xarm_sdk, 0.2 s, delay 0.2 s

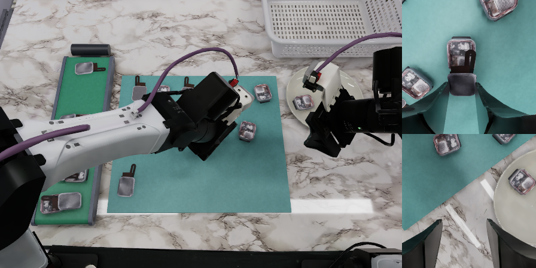R 279 -229 111, 34 53 -78, 84 -55 -1, 58. L 274 -8 46, 35 -33 -88, -70 -71 -1, 34. Camera 7 3 704, 40 0 -92, 2 -100 1
right.set_servo_cartesian([279.1, -228.8, 111.4, -179.1, -39.0, 56.3])
right.set_gripper_position(558)
left.set_servo_cartesian([274.5, -7.9, 45.7, -179.4, -28.9, -44.8])
left.set_gripper_position(326)

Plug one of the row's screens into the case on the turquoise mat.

right.set_servo_cartesian([279.1, -228.8, 111.3, -179.2, -39.0, 56.3])
right.set_gripper_position(570)
left.set_servo_cartesian([272.8, -6.2, 37.9, -179.4, -27.9, -44.8])
left.set_gripper_position(223)
